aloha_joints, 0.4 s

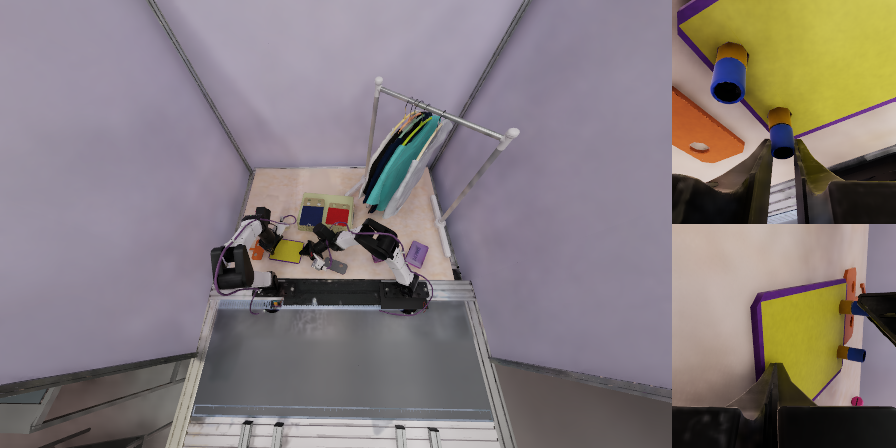R joints 59 126 67 16 -49 -107, 172 189 19, -41 80 -44, 11 52 85, 0. L joints 5 79 45 -57 3 39, 175 337 49, 0 -5 -100, -56 -83 4, 16. Camera -164 -15 962, 47 3 -88, 1 -100 -3
[0.093, 1.373, 0.784, -0.988, 0.048, 0.687, 0.17, 1.028, 2.201, 1.163, 0.280, -0.855, -1.860, 0.00]

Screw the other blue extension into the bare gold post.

[-0.037, 1.373, 0.766, -1.070, -0.012, 1.456, 0.00, 1.031, 2.205, 1.160, 0.262, -0.841, -1.855, 0.00]
